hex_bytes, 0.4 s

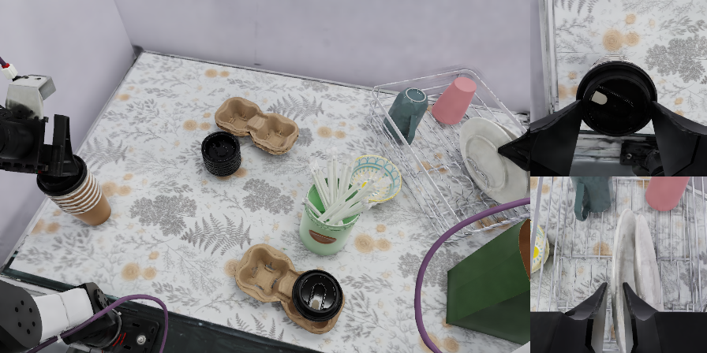R 470 563 411, -32 51 80, 94 6 34, 14. L -387 549 362, 11 84 53, 99 -4 -14, 70. Camera 750, 0 85 52, 100 0 0

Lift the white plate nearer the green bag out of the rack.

80A802803800800800DBB800800800800800800435
